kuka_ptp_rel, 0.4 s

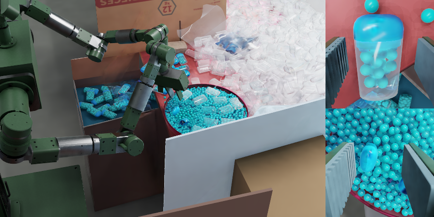R joints 163 -100 -115 -70 22 117 -11, 586 -60 139, 35 10 -93, 69 -70 18, 33. L joints -142 -99 134 -72 -32 114 -13, 581 130 36, 1 -1 -100, -61 -79 0, 48. Camera 173 -1547 1461, 17 72 -67, 97 -24 0

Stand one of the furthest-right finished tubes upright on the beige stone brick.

R: GRIP(32.7)
L: PTP_REL {A1 0.07, A2 1.08, A3 2.08, A4 0.94, A5 -1.58, A6 -2.40, A7 -0.53}
L: GRIP(47.7)
